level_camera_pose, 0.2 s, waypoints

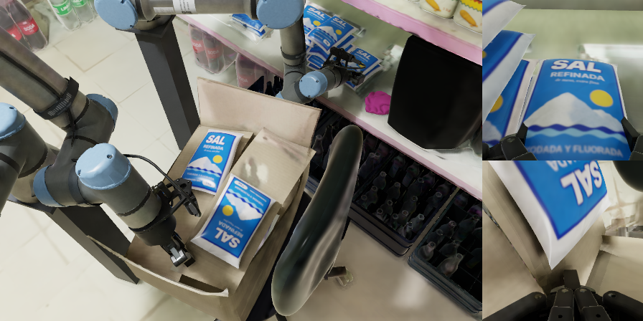R -188 845 299, 30 93 -20, 48 -33 -81, 0. L 290 1152 1095, 55 50 67, 78 0 -63, 77. Camera 1222, -8 84 53, 100 9 0
R453711325530593480548467419000 L573788524555550567578500437077

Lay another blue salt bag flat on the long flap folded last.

L571786522555550567577500437038
